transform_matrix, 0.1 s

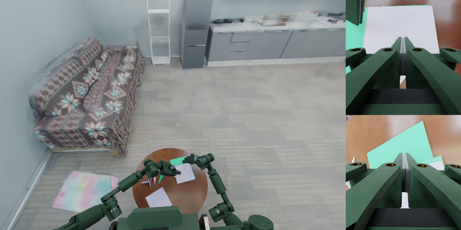R 584 -180 33, 37 43 -82, -7 -87 -49, 0. L 486 -130 39, 12 -63 -77, -98 -18 0, 0. Camera -62 -45 1274, 69 -4 -72, -6 -100 0
right matrix: 0.925 -0.075 0.371 0.584 -0.244 -0.868 0.432 -0.180 0.290 -0.491 -0.822 0.033; gripper: 0.000
left matrix: 0.136 -0.984 0.115 0.486 -0.755 -0.178 -0.631 -0.130 0.642 -0.001 -0.767 0.039; gripper: 0.000

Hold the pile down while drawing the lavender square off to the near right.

right matrix: 0.925 -0.074 0.372 0.585 -0.243 -0.868 0.433 -0.182 0.291 -0.491 -0.821 0.032
left matrix: 0.135 -0.984 0.115 0.486 -0.755 -0.177 -0.632 -0.130 0.642 -0.002 -0.767 0.037
